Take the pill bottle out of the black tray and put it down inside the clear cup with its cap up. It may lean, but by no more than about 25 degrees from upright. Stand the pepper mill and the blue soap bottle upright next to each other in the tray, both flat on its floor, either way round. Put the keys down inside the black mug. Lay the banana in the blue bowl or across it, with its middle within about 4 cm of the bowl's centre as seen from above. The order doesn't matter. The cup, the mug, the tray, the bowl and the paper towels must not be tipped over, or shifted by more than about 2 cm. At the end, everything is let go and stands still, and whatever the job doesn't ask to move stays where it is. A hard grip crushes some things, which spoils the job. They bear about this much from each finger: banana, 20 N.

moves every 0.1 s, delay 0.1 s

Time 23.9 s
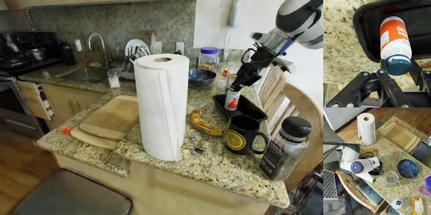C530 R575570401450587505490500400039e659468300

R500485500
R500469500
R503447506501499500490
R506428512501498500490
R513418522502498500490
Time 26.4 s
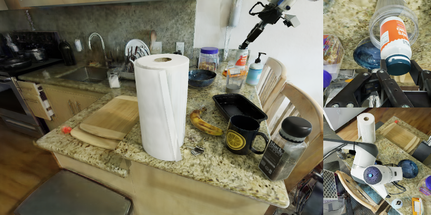C530 R595539444457588521458502409039e646471312

R493527503500500503490
R493523504500500503490
R493521504501500503490
R493519504501500503490
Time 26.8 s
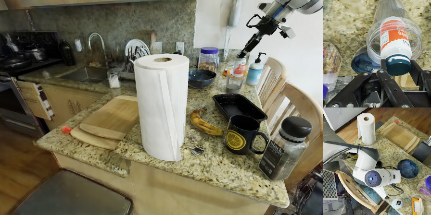C530 R595548444457588521458501409039e644472313

R493514504500500503490
R493510504500500503490
R493507505500500503490
R493507505501500503490
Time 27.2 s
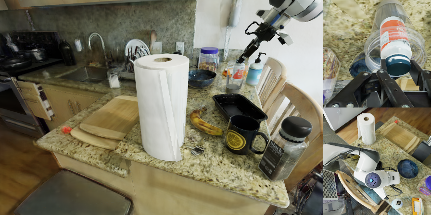C530 R595554444457588521458501409039e643473314

R493507505501500503490
R493507505500501503490
R493507505500501503490
R493504505500500503490
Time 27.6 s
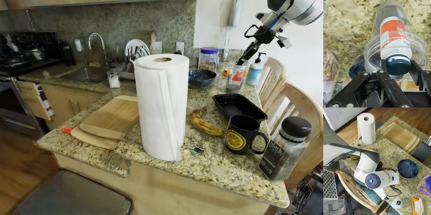C530 R595557444457588521458501409039e642473314

R494502505
R494500505
R494499505
R494499505
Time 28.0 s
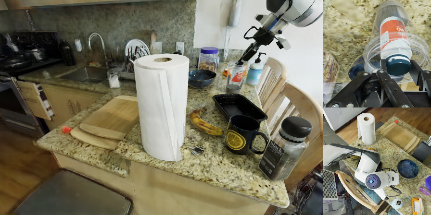C530 R595558444457588521458501409039e642473315

R494499505
R495498504
R496498504
R497497504
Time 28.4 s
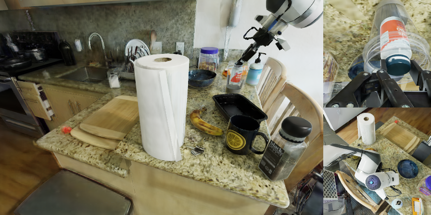C530 R594558444455587521458500409039e642473315

R498497503
R498498502
hold
hold
